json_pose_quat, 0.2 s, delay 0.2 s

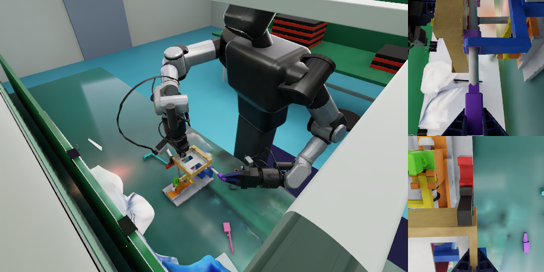R 382 -30 153, 0 0 -100, 20 -98 0, 6. L 270 154 125, 82 -57 0, -1 0 -100, 16. Camera 644 618 871, -39 -65 -65, -86 51 0
{"right": {"position": [0.382, -0.030, 0.153], "rotation": [0.001, -0.995, -0.101, -0.001], "gripper": 0.006}, "left": {"position": [0.270, 0.154, 0.125], "rotation": [0.327, -0.331, 0.626, -0.626], "gripper": 0.016}}

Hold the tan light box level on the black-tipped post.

{"right": {"gripper": 0.000}, "left": {"position": [0.273, 0.143, 0.125], "rotation": [0.328, -0.331, 0.625, -0.626], "gripper": 0.000}}
